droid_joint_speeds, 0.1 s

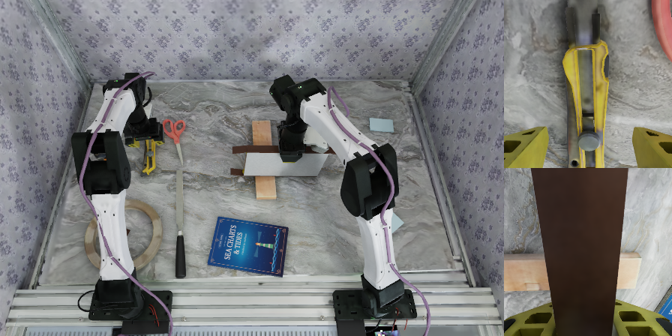R joints 26 126 118 -80 -5 115, 379 -95 127, -2 9 -100, -100 -4 1, 22. L joints 1 138 120 -70 1 -5, 471 323 43, 2 0 -100, 14 -99 0, 55. Camera -144 3 971, 49 0 -87, 0 -100 0

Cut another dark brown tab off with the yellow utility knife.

[0.00, -0.04, -0.15, 0.08, -0.01, 0.00, 1.00, -0.01, 0.05, 0.02, -0.01, 0.00, 0.02, 0.40]
